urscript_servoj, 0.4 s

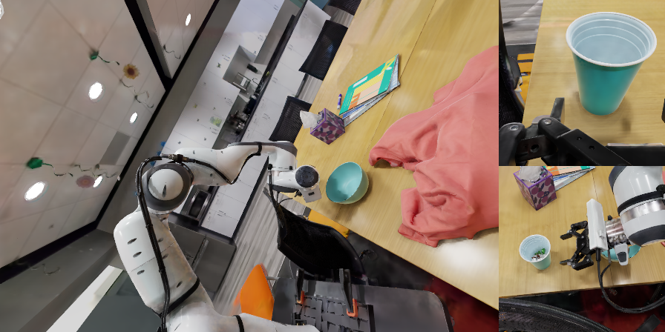R joints -15 36 9 -123 104 133 21, 604 86 97, 51 71 -49, 81 -59 0, 87. Camera 80 -564 568, 56 80 -22, 24 -42 -88
servoj([-0.2691, 0.6326, 0.1657, -2.1452, 1.8131, 2.3264, 0.3591])
rq_move(0)

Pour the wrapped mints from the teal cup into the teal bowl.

servoj([-0.1854, 0.8007, 0.1879, -1.9508, 1.8709, 2.3987, 0.3597])
